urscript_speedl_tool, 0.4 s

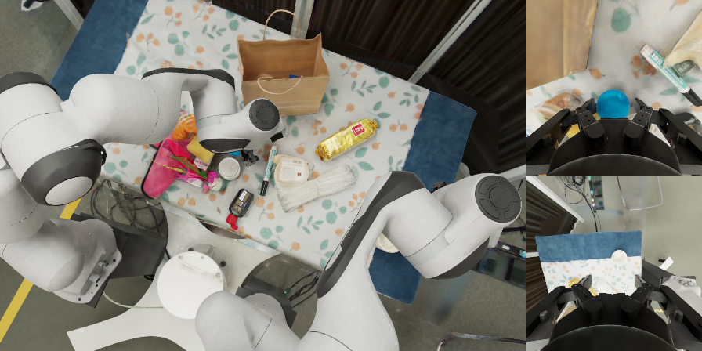R 325 953 86, 0 100 0, -42 0 -91, 85. L -78 1215 321, -23 97 6, 43 16 -89, 76. Camera 1248, -1 98 19, 100 1 0

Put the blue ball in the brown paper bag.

speedl(in_tool([0.000, 0.000, 0.000, 0.00, 0.00, 0.00]), a=5) # right
rq_move(0) # right
speedl(in_tool([0.000, 0.000, 0.000, 0.01, 0.00, 0.00]), a=5) # left
rq_move(146) # left
